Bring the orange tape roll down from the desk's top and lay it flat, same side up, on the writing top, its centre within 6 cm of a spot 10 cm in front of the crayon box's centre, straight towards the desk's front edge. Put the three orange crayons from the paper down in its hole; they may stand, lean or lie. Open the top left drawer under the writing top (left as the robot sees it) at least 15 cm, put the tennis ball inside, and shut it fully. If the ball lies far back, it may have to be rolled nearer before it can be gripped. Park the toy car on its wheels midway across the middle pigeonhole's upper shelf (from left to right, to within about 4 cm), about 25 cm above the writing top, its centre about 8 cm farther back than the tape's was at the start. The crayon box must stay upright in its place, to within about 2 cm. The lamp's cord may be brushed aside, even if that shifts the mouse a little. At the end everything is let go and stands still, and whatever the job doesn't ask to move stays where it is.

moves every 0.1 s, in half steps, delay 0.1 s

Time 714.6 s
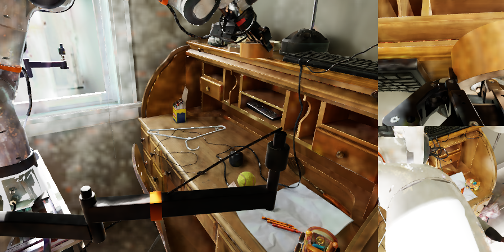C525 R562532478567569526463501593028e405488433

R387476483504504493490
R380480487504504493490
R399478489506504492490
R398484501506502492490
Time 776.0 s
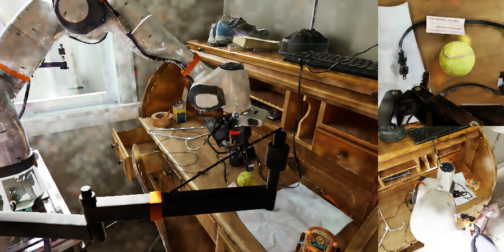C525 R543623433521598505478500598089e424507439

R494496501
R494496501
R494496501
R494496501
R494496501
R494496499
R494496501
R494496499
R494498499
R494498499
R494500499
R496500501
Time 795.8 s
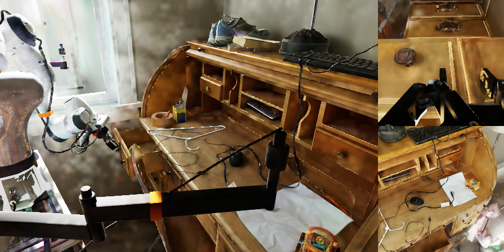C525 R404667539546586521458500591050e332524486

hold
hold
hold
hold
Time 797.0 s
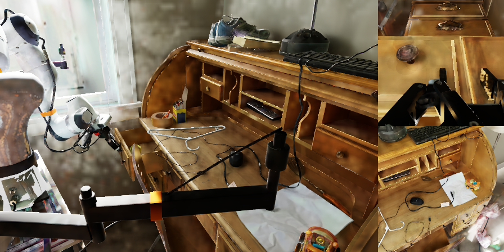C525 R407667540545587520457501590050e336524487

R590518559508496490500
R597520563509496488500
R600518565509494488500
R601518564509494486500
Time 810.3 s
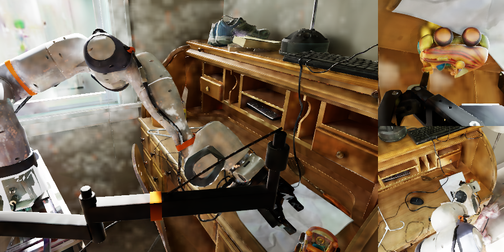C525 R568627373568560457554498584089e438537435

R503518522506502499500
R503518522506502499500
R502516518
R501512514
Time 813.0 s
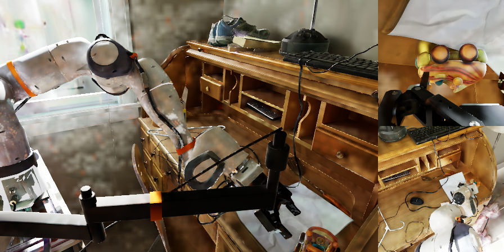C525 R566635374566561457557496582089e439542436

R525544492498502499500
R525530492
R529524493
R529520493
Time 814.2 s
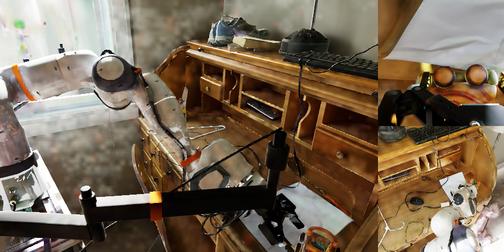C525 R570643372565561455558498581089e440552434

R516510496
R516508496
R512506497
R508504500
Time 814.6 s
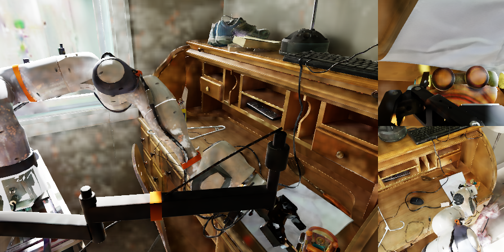C525 R571644371566561455558497581089e441553433

R504500501
hold
R499498502
R497498503
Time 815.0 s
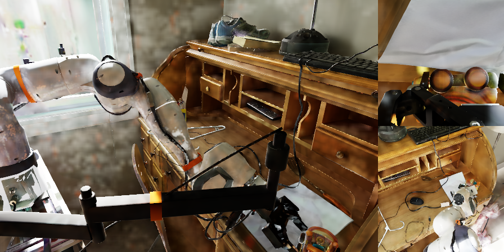C525 R573644371566560456558497582089e441555432

R496498501
R496498501
R496498501
R496498501
R496498501
R496498501
R496498501
R496498501
R496498501
R496498501
R496498501
R496500501
R496498501
R497500503
hold
R499500502500498500460
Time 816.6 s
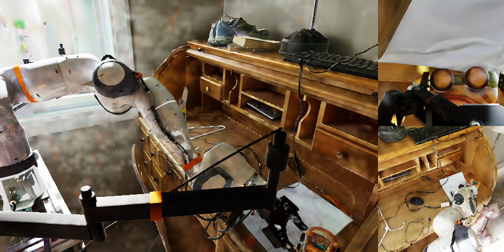C525 R572644371566561455558497582089e441554432

R499500502500498500460
R500500500500498500460
R502500500500498498460
R502500500500498498460
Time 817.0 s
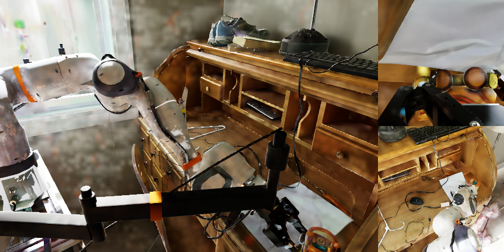C525 R572644371566561456558497581072e441554432

R502500500500498498460
R502500500500498498460
hold
hold
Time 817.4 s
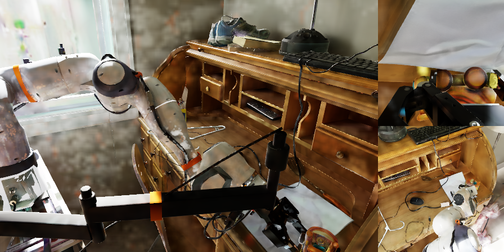C525 R572644371566561456558496582072e441554432

hold
hold
R504474499
R503448497
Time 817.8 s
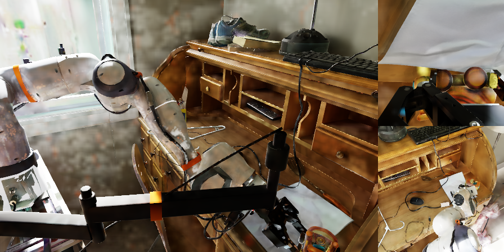C525 R572644371567560456558496582072e441554432

R502422500
R498404500
R490398511
R483400523
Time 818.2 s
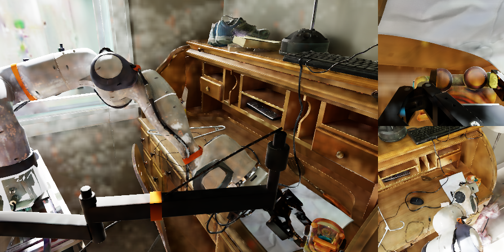C525 R574634371568558456557495582072e440548432

R471404542501498506490
R464408556500494508490
R449412582499484506490
R439414601499476506490
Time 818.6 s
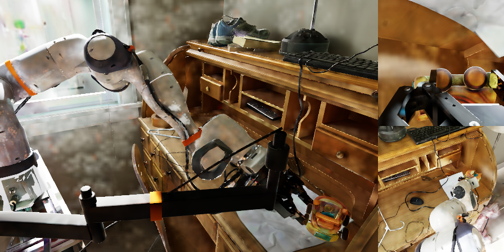C525 R573618378570558458554496584072e437534436

R436432605501474504490
R433446600501476504490
R435458591501478504490
R448472559501486504490
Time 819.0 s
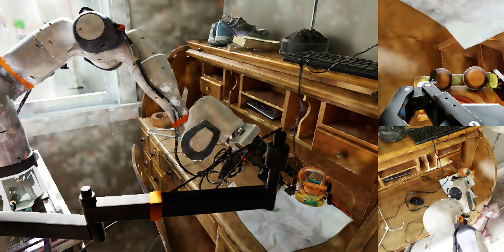C525 R568610392575557467543495590072e432522439

R454472556501486504490
R456468558499484502490
R454464568499482502490
R462470550499488502490
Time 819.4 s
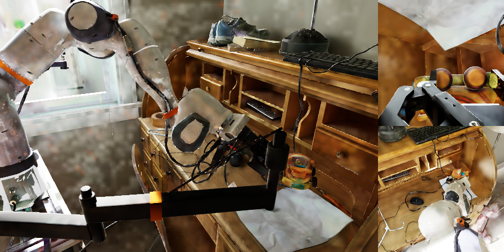C525 R563606403578557474534495594072e428515441

R461468554500486502490
R460466559500486502490
R456464566500482500490
R463470546499488502490
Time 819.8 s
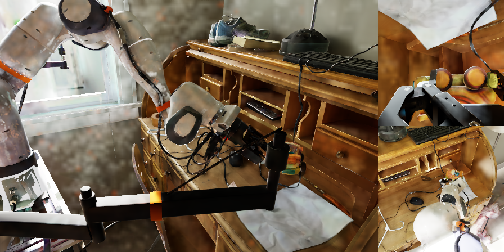C525 R559603414580557481526495596072e424510442

R462470550499488502490
R461468554499486502490
R460464565498482500490
R465470545500488500490
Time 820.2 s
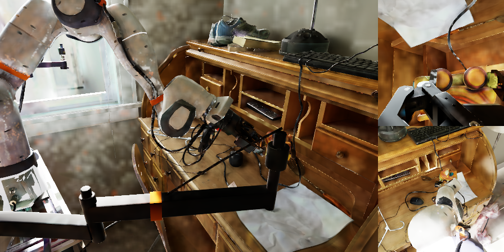C525 R554599424582556488518495598072e420505443

R464468548500488500490
R465468551498486500490
R461466563498482500490
R469472544499488502490
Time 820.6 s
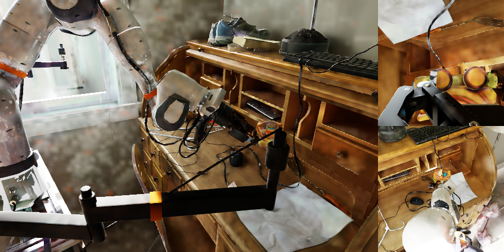C525 R550594436583555496508495600072e415500444

R472472548500488502490
R474470553500486502490
R474470566498484500490
R478476546498488500490
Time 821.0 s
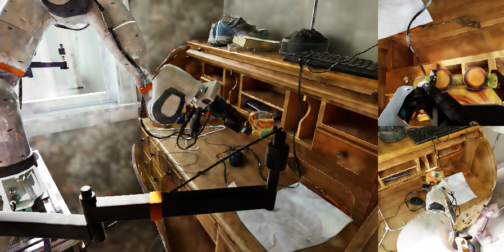C525 R546591447583555503499495600072e412497444

R481476550498488500490
R484478555498486500490
R486476565498482500490
R492480545500488500490
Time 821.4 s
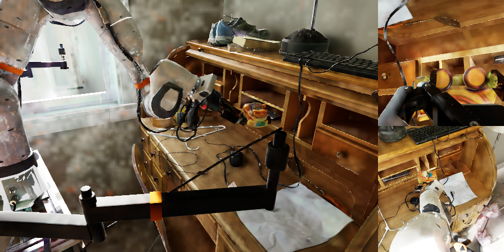C525 R544588457583554510492496600072e409495444

R497482550500488500490
R505482554498486500490
R508482568498484499490
R513484546498488499490
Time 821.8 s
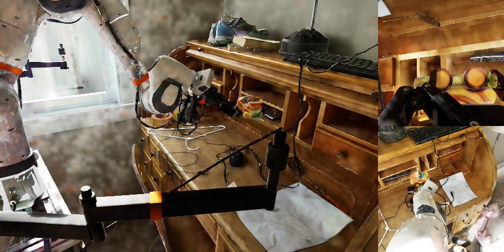C525 R541586470582554519481495598072e408494444

R521488546498488499490
R525490545498488500490
R530492548498488500490
R532496542498490500490
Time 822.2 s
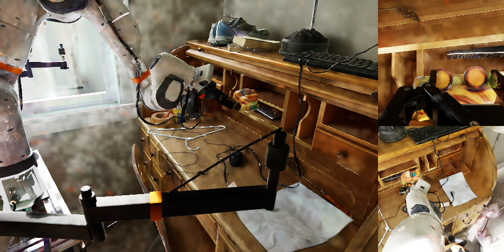C525 R541583481581552526472496596072e408494444

R532502521
R532510513497498503490
R533514511
R533518511497500505490
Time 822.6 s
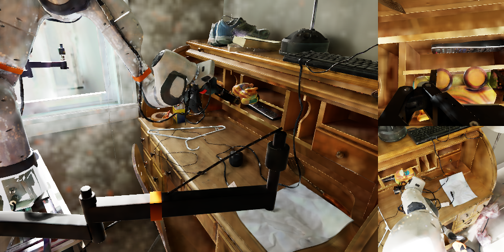C525 R542581487580551530467496594072e409494443

R533520509e524518496
R532520505497502505490
R533520499497502505490
R534518496
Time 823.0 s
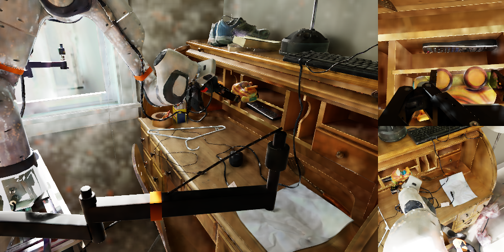C525 R542580491579551533464496593072e410495443

R534520498497502503490
R532520495497502503490
R530522489497504505490
R529524483495504505490
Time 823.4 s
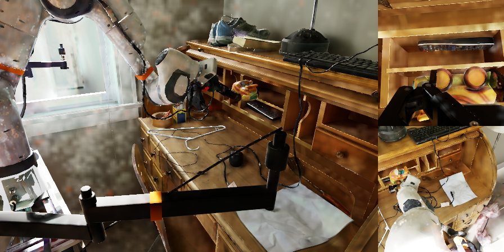C525 R543580494579551534463495593072e411495442

R526524481495506505490
R526524481495506505490
R525524482495506505490
R523520482497504503490
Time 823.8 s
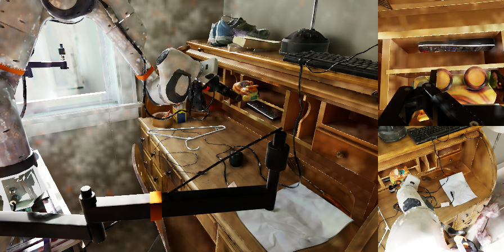C525 R544581493579552533464496593072e412496442

R518512488
R510506491
R505502497
hold
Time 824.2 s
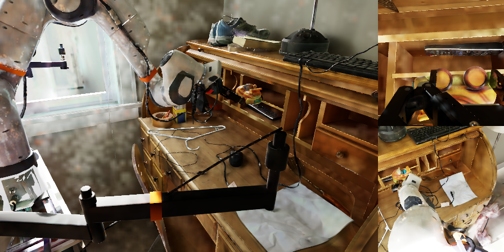C525 R547583491579553531464498593072e413498442

R497498503
R497498503
R496498501
R496498501
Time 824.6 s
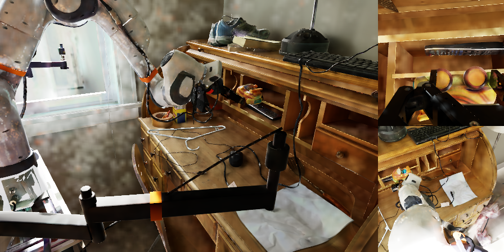C525 R547583492579553532465497593072e414498442

R496498501
R496498501
R496498501
R496498501
R496498501
R496498499
R498498499
R498498499
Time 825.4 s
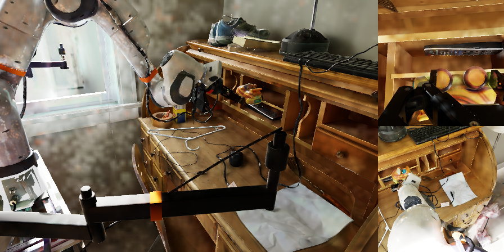C525 R547583492579553532465497593072e414498442

R498498499
R498498499
R498498499
R511500502
R526500504
R540500511
R553500516
R561504523502500501490
R566510526
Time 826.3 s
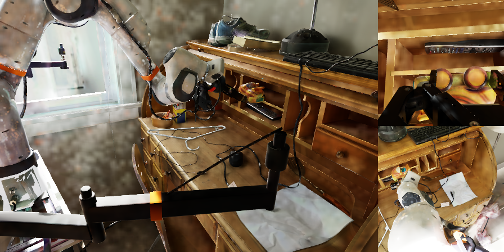C525 R549581493578554531465497594072e414498442

R568514529
R569514531
R569514531
R569514531
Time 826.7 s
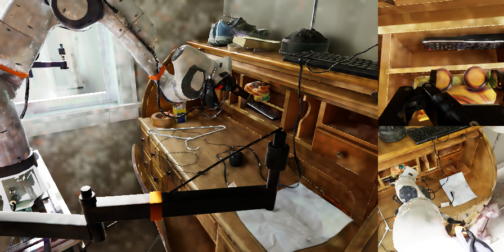C525 R557581496578555530466497594072e419502441

R569512531502498500490
R571512531
R557510524
R554510520
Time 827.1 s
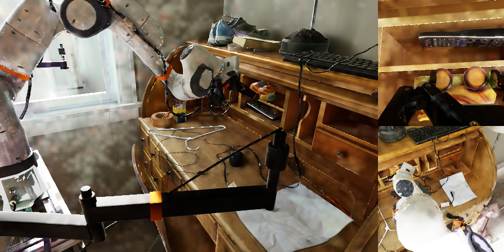C525 R563582499577556530465497594072e422506441

R552510519
R550510519502500500490
R541510515
R538510514
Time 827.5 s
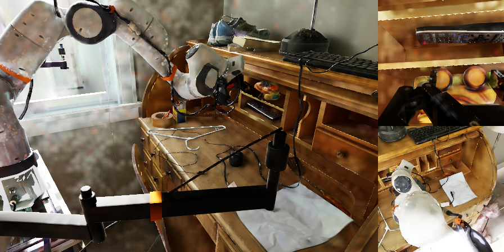C525 R568581501577556530466497594072e425510441

R536512512
R536512512
R538514512
R538514512
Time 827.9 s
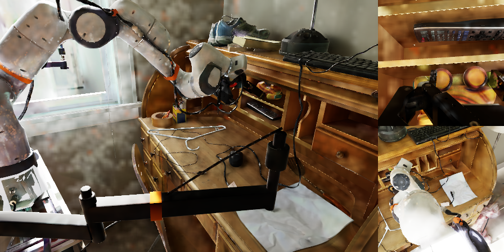C525 R570581503577556529466497594072e427513441

R533514509
R526514506
R521514503
R519514502
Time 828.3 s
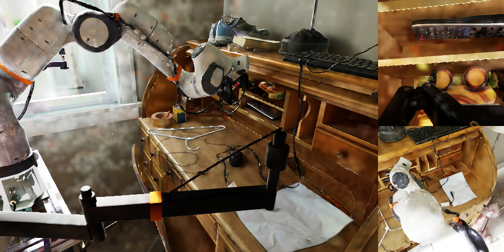C525 R572582504577556530467496594072e428515441

R517514502
R515514503
R515512501
R511510502
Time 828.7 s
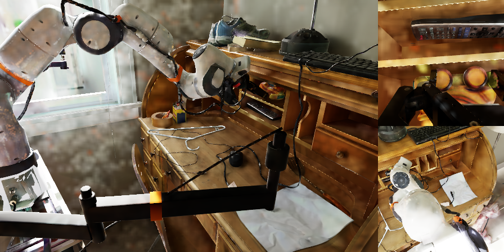C525 R573583504577556530466496594072e429516440

R507504503
hold
R497500503
R496500501
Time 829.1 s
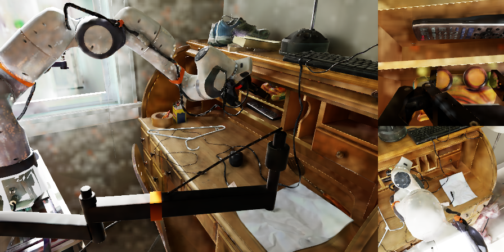C525 R575583504578555531466496594072e430518440

R496500501
R496500499
R496500499
R496500499
R496500499
R496500499
R496500499
R496500499
R496500499
R496500499
R496500499
R496500499
R496500499
R496500499
R496500499500500500515
R496500499500500500515
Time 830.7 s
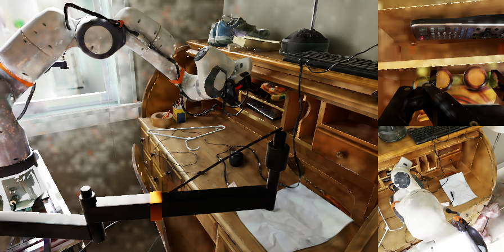C525 R574583504578555531465496594072e430518440

R498500499500500500515
R500498498500500500508
R501496498
R501494498
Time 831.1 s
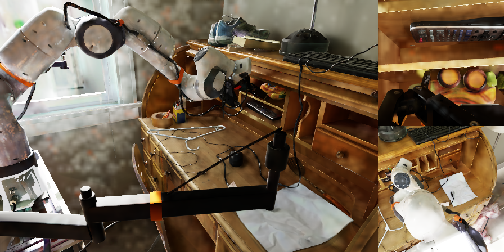C525 R574584504577556531465496594086e430518440

R501496498
hold
hold
hold
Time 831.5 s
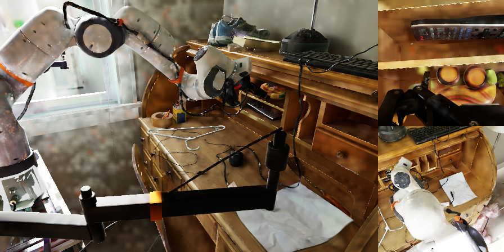C525 R574583504577555531465496594086e430517440

hold
R476500487
R451498475
R430498465
R421496463
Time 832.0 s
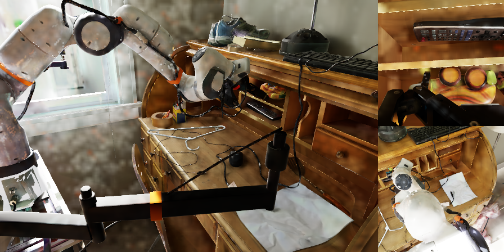C525 R571583502578554531464498593086e428514440

R423494469
R430494473503502505500
R446496482503502505500
R456496486503504503500
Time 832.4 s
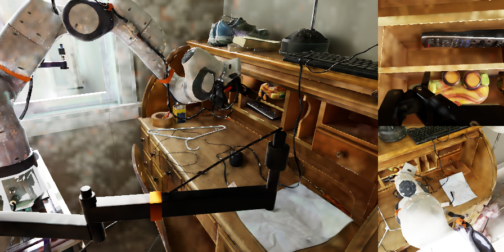C525 R563583497578554531464498593086e423507440

R465498490
R470498495
R473498498505502503500
R477496499505502503500
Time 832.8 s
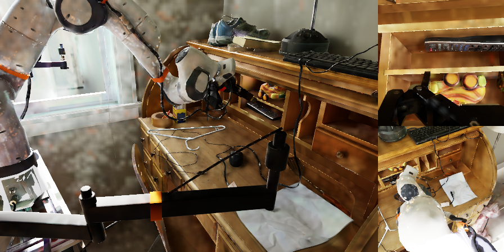C525 R557583495577555531464498593086e420503440

R479494497505502503500
R481494496
R485494499
R492496502
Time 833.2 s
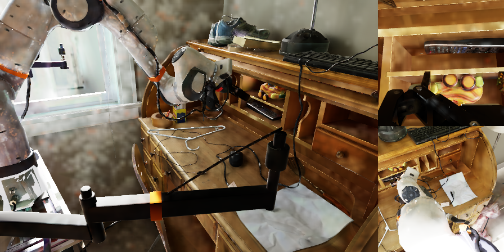C525 R554583494577555531464498593086e418501439

R497496505
R499496506
R502496508
R502496508
